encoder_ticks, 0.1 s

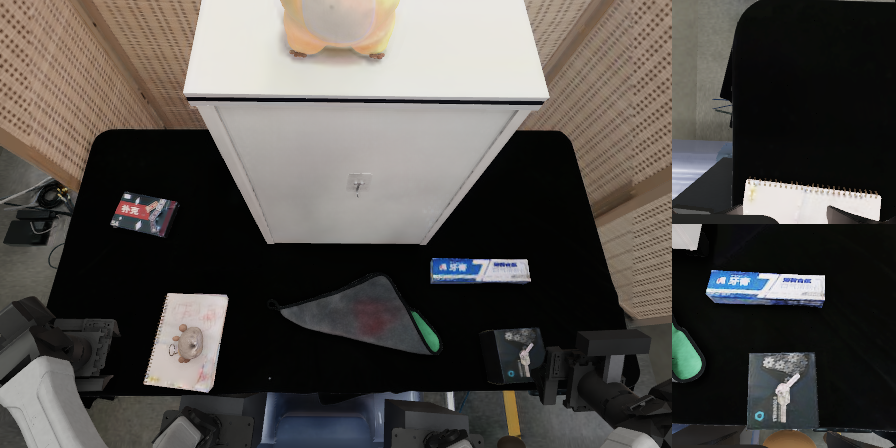R joints -59 73 76 -77 -30 -61, 163 -417 191, 55 7 -83, 11 -99 -1, 74. L joints 50 75 63 -65 -12 -43, 139 430 118, -3 31 -95, 100 9 0, 74. Camera 149 -8 901, 37 1 -93, 7 -100 1
1380,2879,2908,1169,1703,1357,74,2622,2902,2760,1312,1906,1556,74

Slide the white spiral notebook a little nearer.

1380,2879,2908,1169,1703,1357,74,2623,2901,2754,1313,1910,1560,74
